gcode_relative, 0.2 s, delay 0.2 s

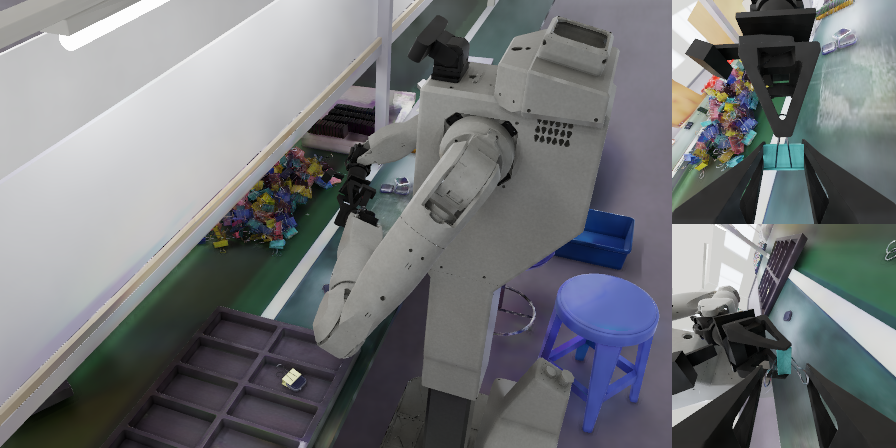R 412 -222 115, -17 92 -36, 50 -24 -83, 50. L 405 -193 108, 50 -73 -47, -85 -29 -45, 42. Camera -234 1477 1304, 31 -76 -56, -93 -38 0

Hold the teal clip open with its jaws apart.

T1 G91 G1 X-0.5 Y0.1 Z-1.7 A-0.1 B0.3 C0.2 S36.3
T2 G91 G1 X-0.2 Y-0.1 Z0.2 A0.0 B0.0 C0.0 S0.0
